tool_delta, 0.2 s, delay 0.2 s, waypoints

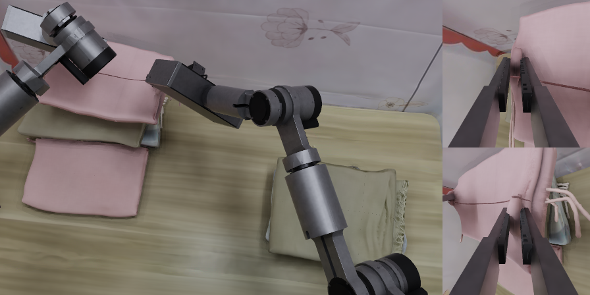R -115 765 505, -57 63 53, 70 71 -8, 9. L -332 762 593, -35 81 47, 90 43 -9, 9. Camera 964, 0 90 44, 100 0 0

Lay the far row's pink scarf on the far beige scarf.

R465495551510502508491 L474469551508499506491
